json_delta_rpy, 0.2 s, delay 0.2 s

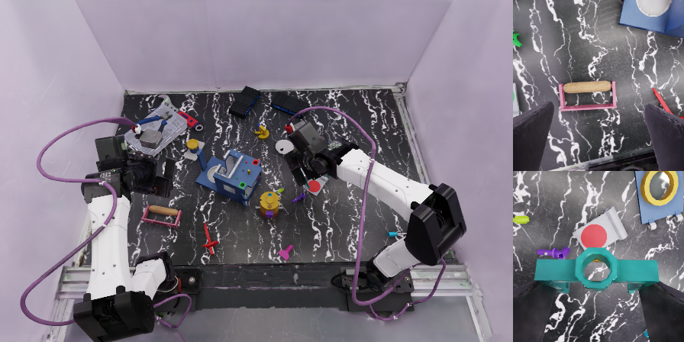R 294 -133 142, 54 0 -84, 39 -88 25, 79. L 230 316 205, 62 -16 -77, -26 -97 0, 86. Camera -178 29 962, 50 1 -87, -1 -100 -1

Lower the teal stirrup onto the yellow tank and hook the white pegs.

{"right": {"position": {"x": -7.8, "y": 20.6, "z": 3.7}, "rotation": {"roll": 2.9, "pitch": -3.9, "yaw": 1.4}, "grip": 0.44}}
